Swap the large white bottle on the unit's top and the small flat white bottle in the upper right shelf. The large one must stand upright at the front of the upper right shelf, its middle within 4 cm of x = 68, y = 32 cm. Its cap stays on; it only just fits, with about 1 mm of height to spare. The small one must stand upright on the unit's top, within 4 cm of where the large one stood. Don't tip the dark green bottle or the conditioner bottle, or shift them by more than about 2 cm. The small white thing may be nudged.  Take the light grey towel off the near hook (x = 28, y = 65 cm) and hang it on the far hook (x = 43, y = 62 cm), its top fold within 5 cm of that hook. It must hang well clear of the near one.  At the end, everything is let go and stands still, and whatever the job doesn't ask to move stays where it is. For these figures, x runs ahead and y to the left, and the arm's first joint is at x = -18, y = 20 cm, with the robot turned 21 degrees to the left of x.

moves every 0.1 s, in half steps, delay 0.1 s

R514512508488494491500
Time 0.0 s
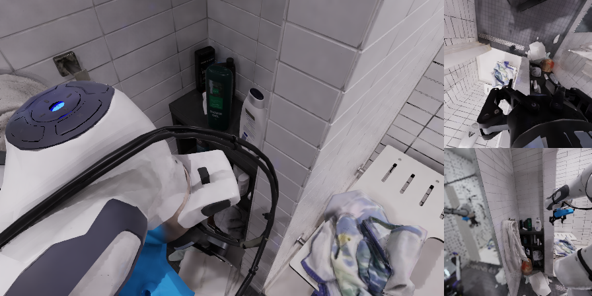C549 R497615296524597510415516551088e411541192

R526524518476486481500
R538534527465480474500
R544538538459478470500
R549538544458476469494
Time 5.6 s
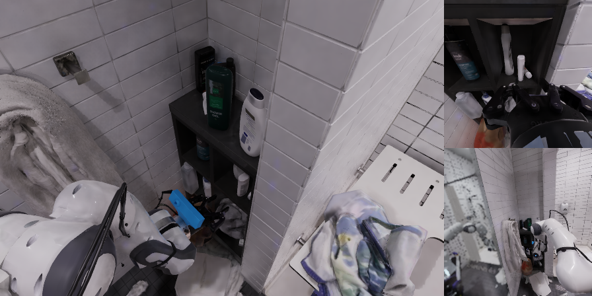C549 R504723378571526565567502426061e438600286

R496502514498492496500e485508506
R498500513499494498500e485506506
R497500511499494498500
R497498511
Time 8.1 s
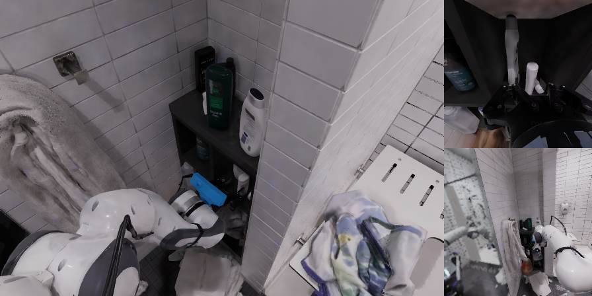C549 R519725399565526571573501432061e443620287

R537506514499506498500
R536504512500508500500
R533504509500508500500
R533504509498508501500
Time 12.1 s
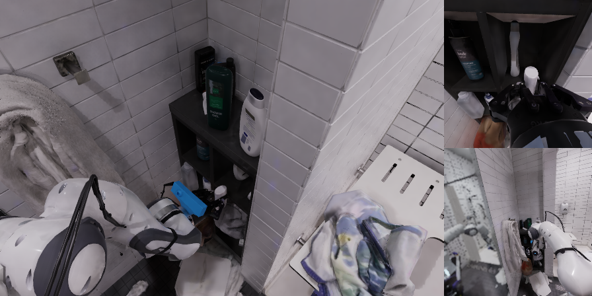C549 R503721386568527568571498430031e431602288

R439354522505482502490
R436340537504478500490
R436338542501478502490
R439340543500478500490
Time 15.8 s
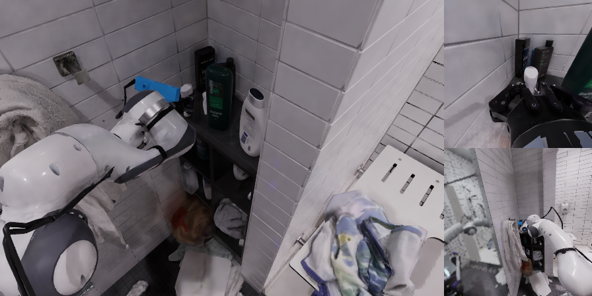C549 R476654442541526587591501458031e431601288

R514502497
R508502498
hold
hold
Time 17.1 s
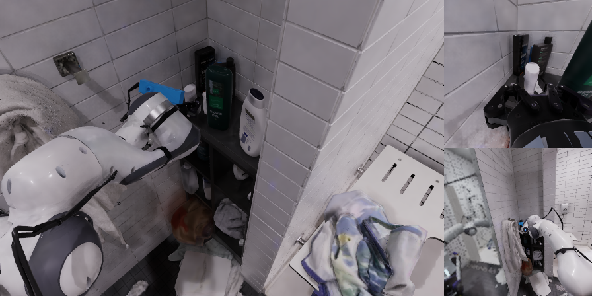C549 R478656442540527588591500458056e433602288

R499488503
R500492500
R502496499
hold
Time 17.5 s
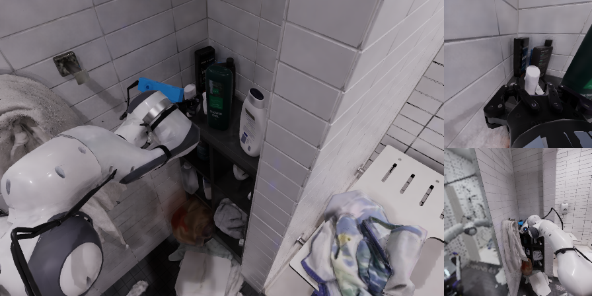C549 R478655442540526588591500459056e432602288

hold
R489490472
R476484445
R474484444
R461478425
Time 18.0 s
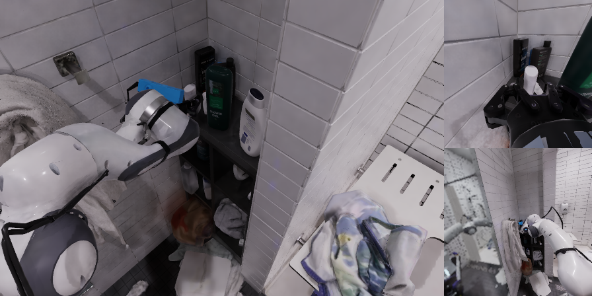C549 R477653440539525589591500459056e430596287

R458478411
R467488420
R478484410498506501500
R488476404498508501500
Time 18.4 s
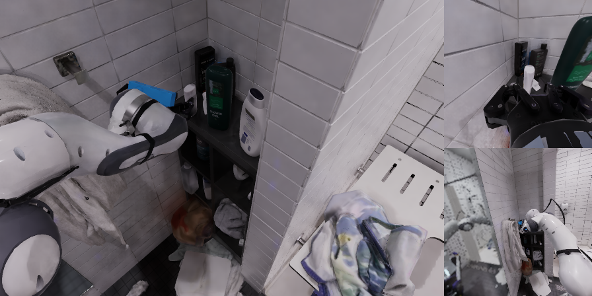C549 R473649431540525588591500459056e425583282

R492482420499508498500
R510474419499516498508
R527466417501524497508
R534466422501526497507
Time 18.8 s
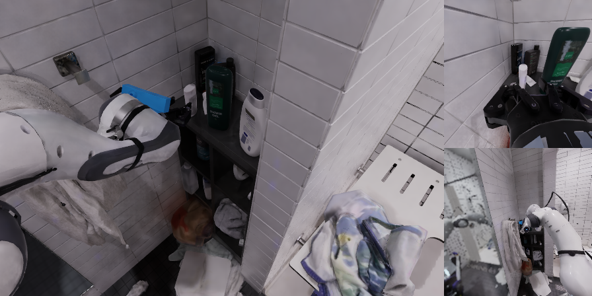C549 R474645422545525586589501454064e422572276

R542462420500530496506
R550460417498532496505
R553460418498532496506
R554458415498532496506
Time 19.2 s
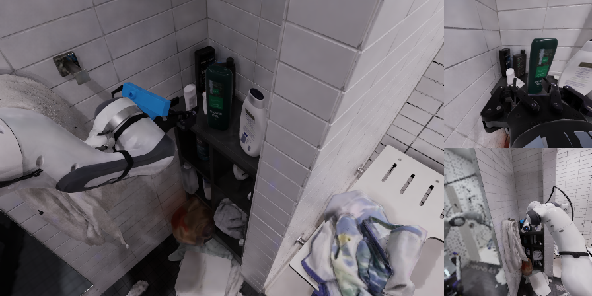C549 R481639413556523579581501442070e420565270

R556458415498534496506
R554458415498532496506
R551458415498532496506
R551458415496532497506
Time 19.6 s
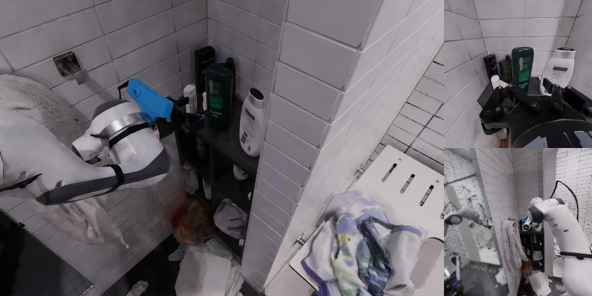C549 R490632403568521571572502431076e419560265

R549462418496532497506
R533474436495524498500
R526478444496522500506
R525482450496520500506
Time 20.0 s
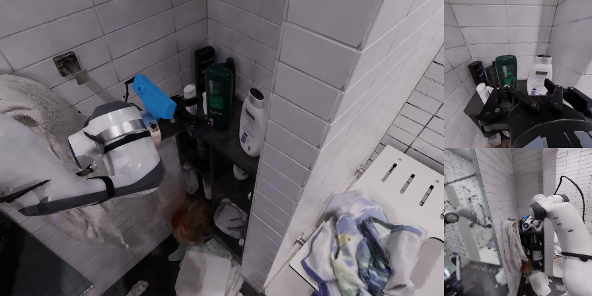C549 R497627395576521562563502422082e419556260

R522484453495518498506
R520486457495516498500
R515488462495514498500
R513490465496512500500
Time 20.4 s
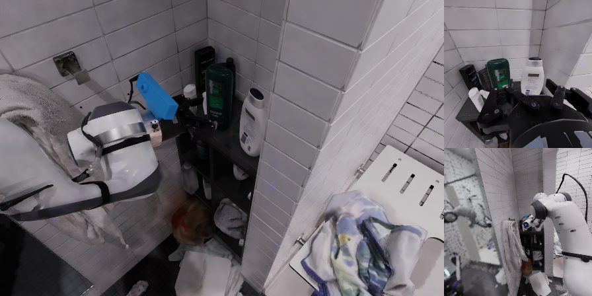C549 R500624391580520557558502419088e419554258

R509490467496512500500
R509492467496512500500
R508492468494512501500
R507492471493512499500
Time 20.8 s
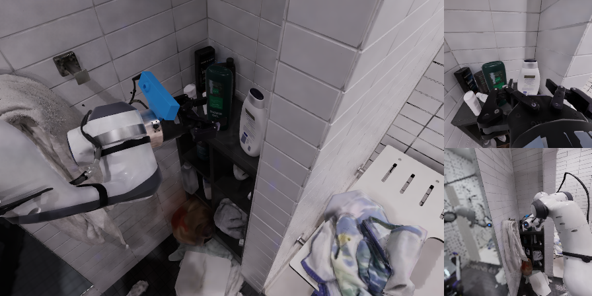C549 R502622388582519555555502417088e420553257

R504494475493510499500
R502498478494508501500
R499502482494506501500
R499502482494506501500
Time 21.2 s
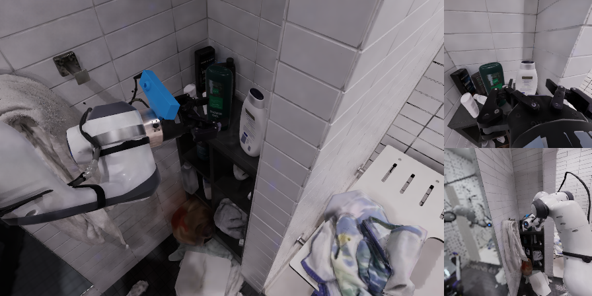C549 R503622387583519553554502416088e420553257

R498502483494504501500
R498502483494504501500
R497500486496504500500
R497498490
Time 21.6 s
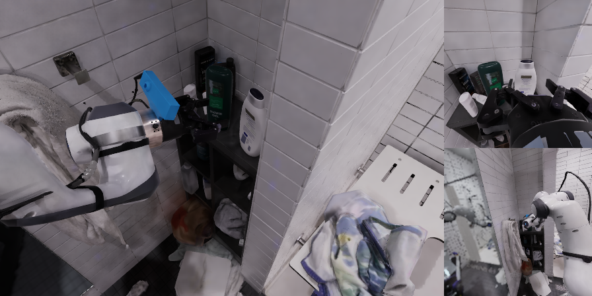C549 R503622386583521551552501415088e419553256

R499498494
hold
hold
hold
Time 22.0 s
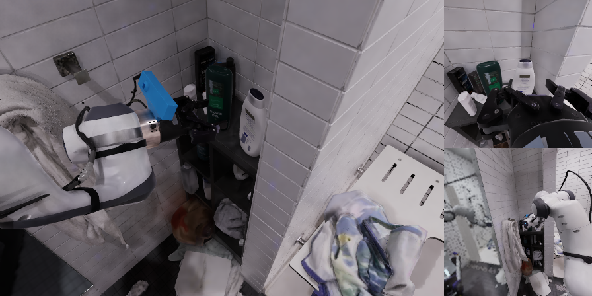C549 R503622385584521551552500414088e419552255

hold
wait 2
R522500515503500494500
R545500528508500489500
R564500542509500484500
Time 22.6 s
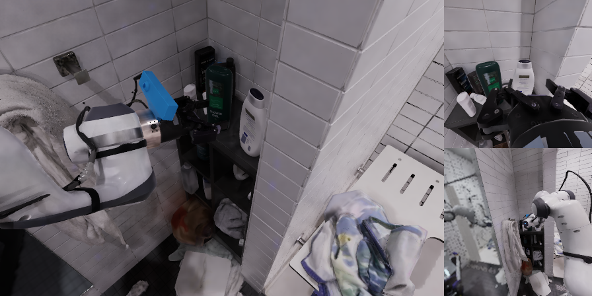C549 R504621384584520550551500414088e419553256

R578502558512498480500
R581506567512496480500
R581510572511494483500
R574512571508494486500
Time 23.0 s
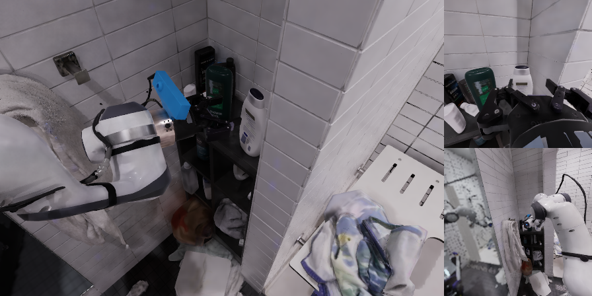C549 R515620388587512548549499413088e421557262

R567512568507492492500
R559514566504492495500
R553516562504490498500
R543516554504490498500
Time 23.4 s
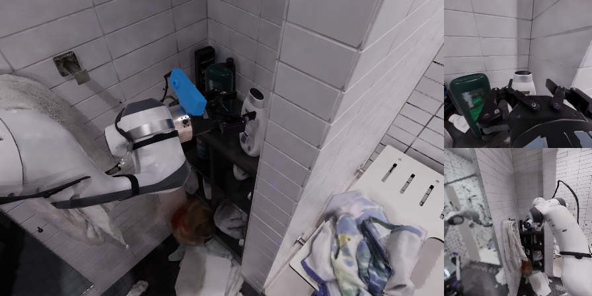C549 R523620393587508548548499413088e423563268

R538518548502492499500
R530520543503492501500
R527520540503492501500
R523520538503492501500
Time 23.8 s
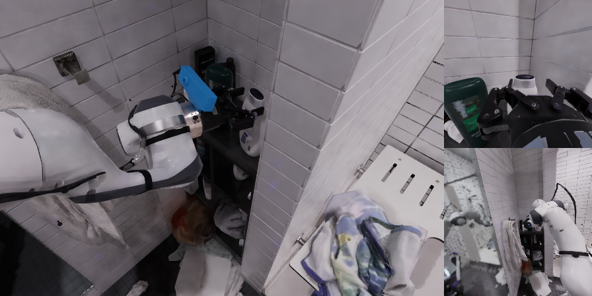C549 R527620396587507549549499413088e426567271

R524522535503494501500
R524524535501494502500
R524524535502494504500
R520524532502494504500
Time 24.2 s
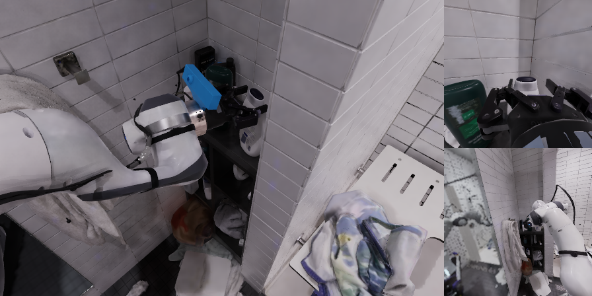C549 R529620398587506549550499413088e427568272

R517524527502494504500
R511524524502494504500
R510524522502494504500
R507524521502494504500
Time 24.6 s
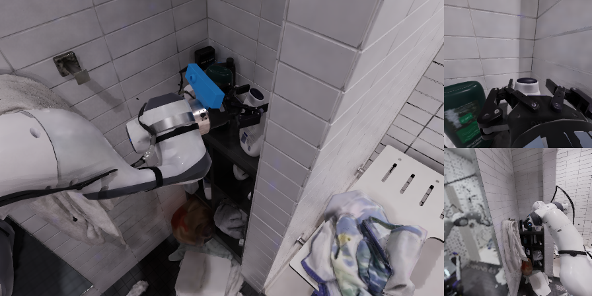C549 R530620399587506550550499413088e428570273

R507524521502494504500
R508520518
R508514514500496500460
R503504510500498500460
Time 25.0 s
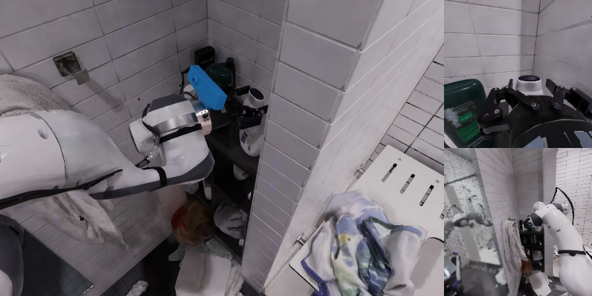C549 R532623401586507551551500414087e429572274

R498498505499498498460
R496494500499498498460
R496494497500500500460
R498494496500500500460
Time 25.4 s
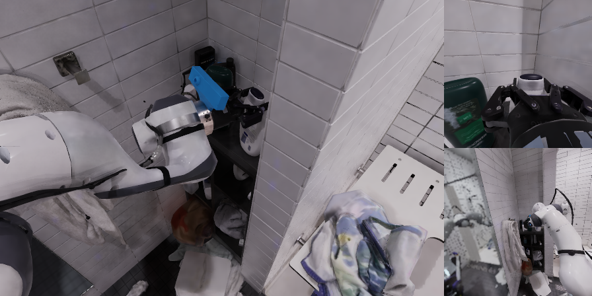C549 R532624402585507552552500414069e430573275

R498494496500500500460
R498494496
R498494496
R498494496
R498494496
R498494496
R498494496
R498496496
R498498496
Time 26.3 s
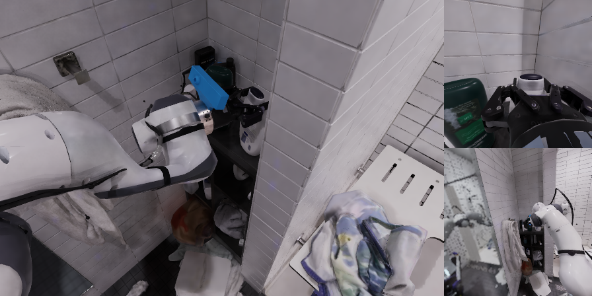C549 R532623402585507552552500415069e430573275

R498500496
R500502496
R500502496
R498502496
R498502496
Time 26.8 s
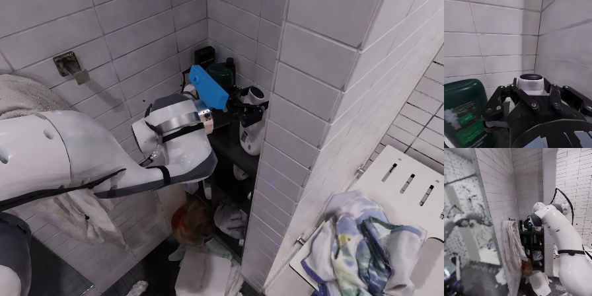C549 R532623402585507552552500415069e430572275

hold
R490486494
R483472489
R458470473502496499490
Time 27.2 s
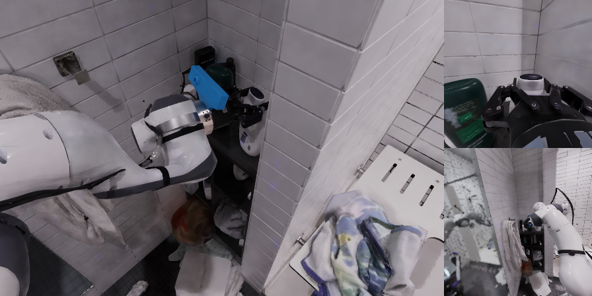C549 R531622402585507552552500415069e429571274

R438474459499492498490
R445484457500494500490
R441488446502494499490
R438490441502494499490
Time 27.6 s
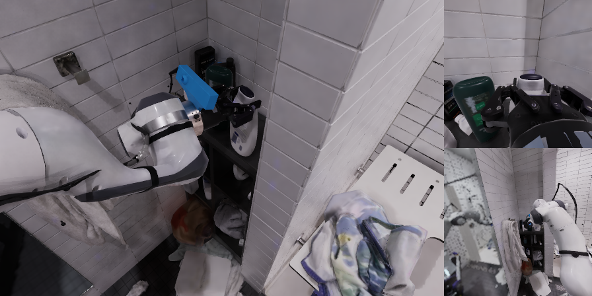C549 R522619398582508557557500418069e426564268

R445492446503494496490
R439496442501494497490
R436500442503492496490
R451498452504494498490
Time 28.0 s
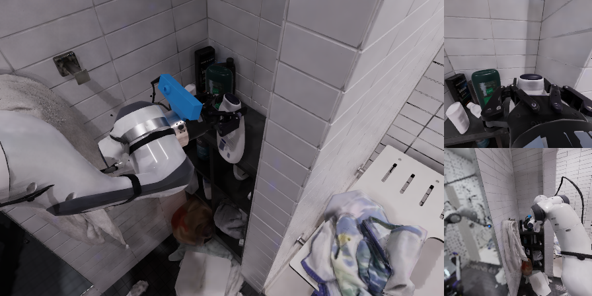C549 R512621391578508562562499422069e422557262

R462520464506494494490
R470542475508494493490
R481546486509494491490
R486560496509494491490
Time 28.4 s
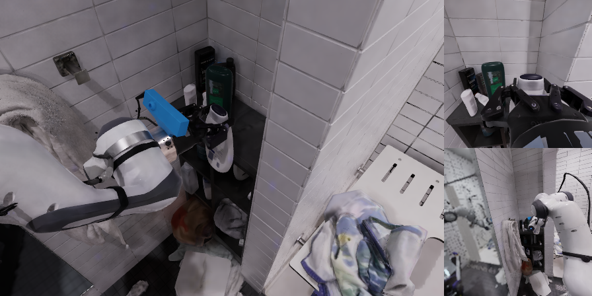C549 R504626386575507566566500425069e420554258

R490568508508494489490
R495580516509494488490
R502566520508496489490
R504570520509494488490
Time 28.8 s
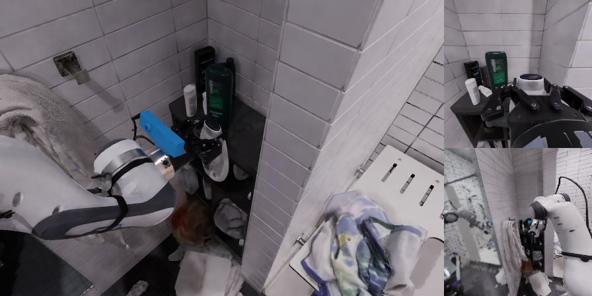C549 R501638385572504569569500428069e419557261

R504574520509494488490
R506582519511494487490
R509564516509496491490
R512568514509498488490
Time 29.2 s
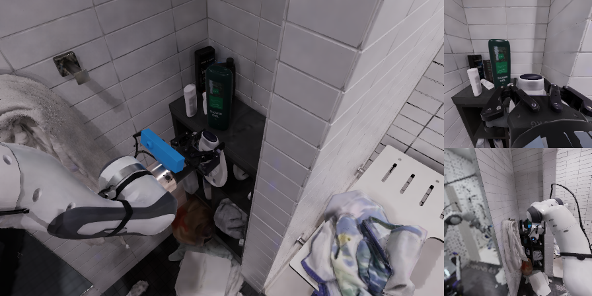C549 R499649386569499573573500431069e417563268

R515572515509500488490
R517580514511502487490
R518592515513502486490
R522598515513502486490
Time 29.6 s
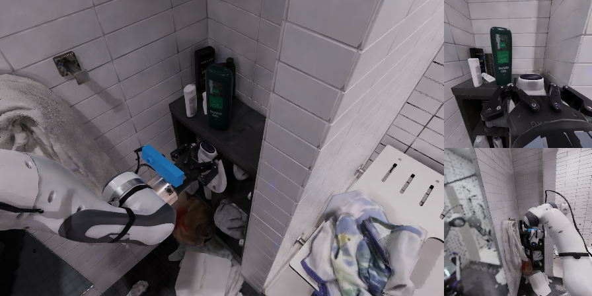C549 R497660386567494574574500433069e416571275

R527600515513504486490
R534600516514506488490
R535600515516508487490
R539588513514510488490
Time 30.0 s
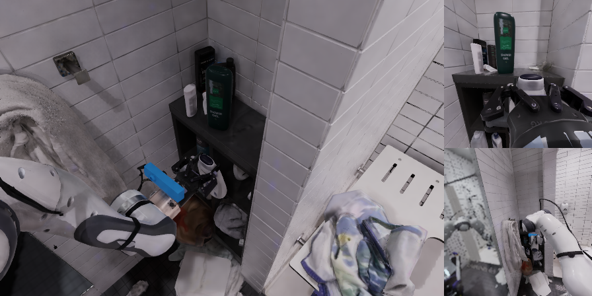C549 R496675387565488575576499435069e415583283

R547582520513512491490
R555572525511512491490
R554550523511512494490
R559534524509510495490
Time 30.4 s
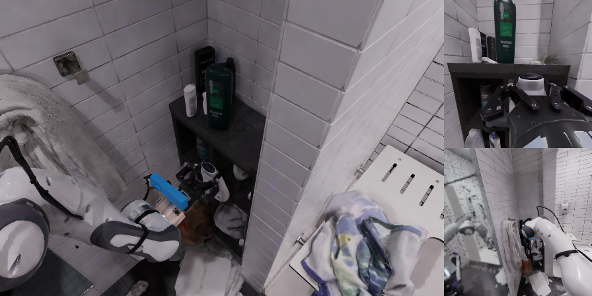C549 R498686390564485575576498435069e417595288

R561524524509510495490
R559518524507510496490
R555520520505510497490
R549524519504510498490
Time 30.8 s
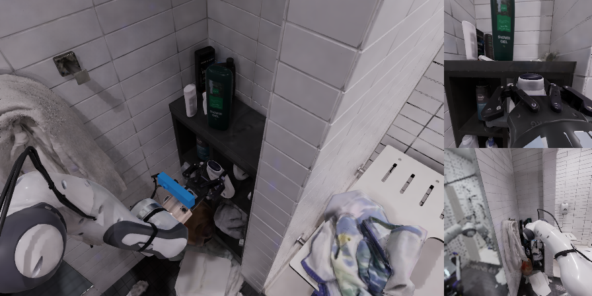C549 R503687394565482574575499434069e420601289

R544526514504510498490
R541526512501510497490
R540528510501510497490
R540528510501510497490
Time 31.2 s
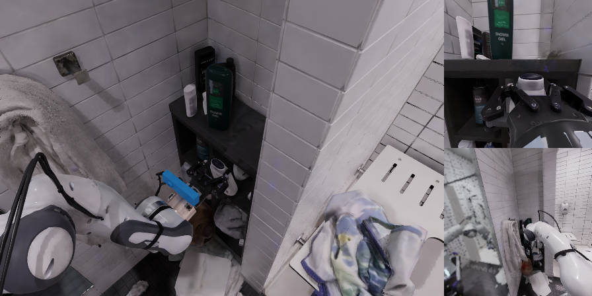C549 R505688396565482574575500434069e421604290

R539526508501510497490
R537522505501510497490
R532520501501510497490
R529518498500510496490
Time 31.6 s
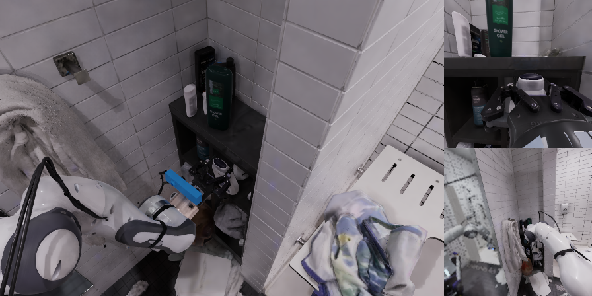C549 R507690398565481574575501434069e423606290

R528518496498510496490
R528516496498510496490
R528516496499510498490
R525514495501510497490
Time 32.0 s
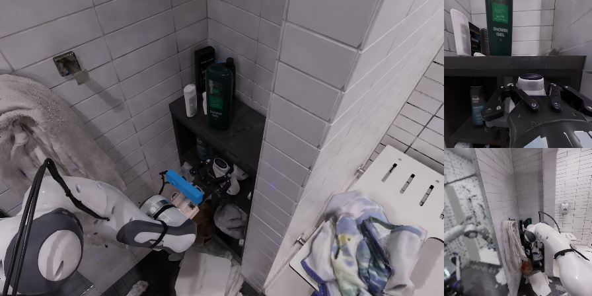C549 R508690398566481573574500433069e423607290

R517510498501506497490
R507506501
hold
R498496501
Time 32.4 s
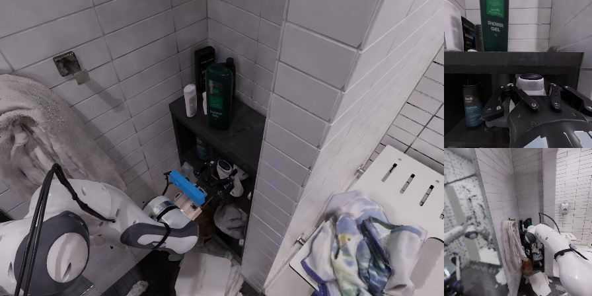C549 R510693398567481571573499431069e424610291

R499494498
R498494496
R498496496
R498496496
R498502496
R498510496
R498516496
R498524496
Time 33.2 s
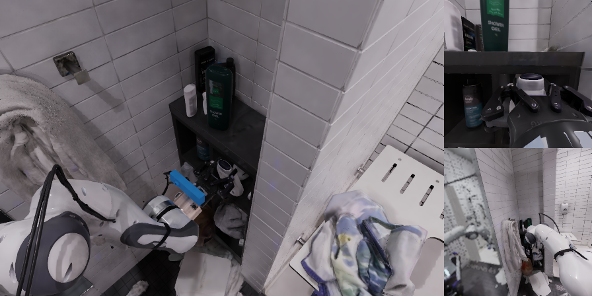C549 R510693398567481571573499431069e424611291

R498520496
R499516498
R507508508501500502490
R512508514497500504490
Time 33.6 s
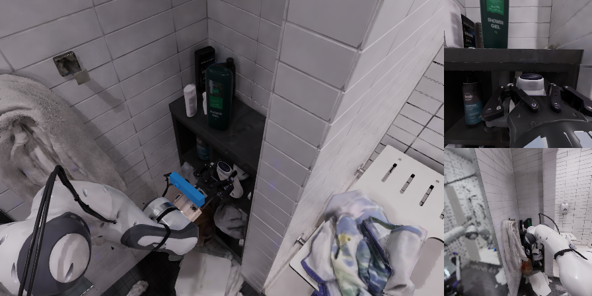C549 R510694397567481571573499431069e424611291

R518510520495500507490
R522510524491500509490
R524510528489500513490
R524510528487500514490
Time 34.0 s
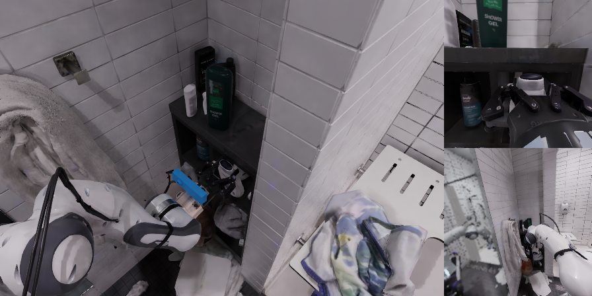C549 R513694400569485571572500431069e426611291

R518510520488498511490
R514510517488498511490
R510510515490496510490
R510510515487496509490
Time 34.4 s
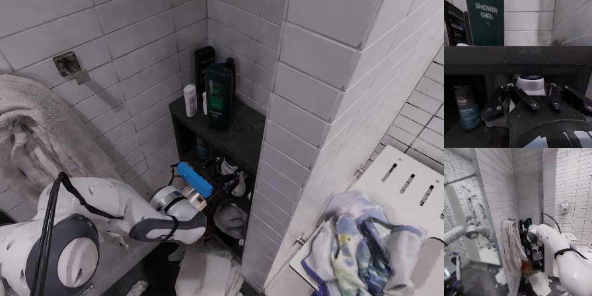C549 R516694403570491571571500430069e428611290

R510510515487496509490
R511510517487496509490
R511510517487496509490
R507510512489496509490
